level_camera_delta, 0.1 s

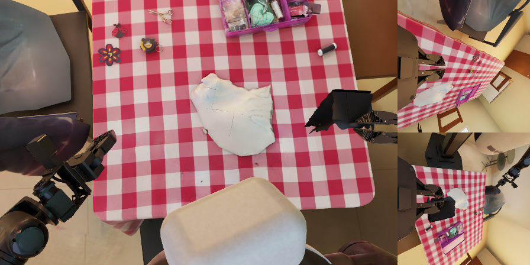R 348 760 181, -60 76 25, 12 -22 97, 9. L -238 950 205, 28 61 74, 83 -54 13, 5. Camera 1093, 0 98 21, 100 0 0

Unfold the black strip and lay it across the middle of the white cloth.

R499470505496509501491 L500500500500500500501
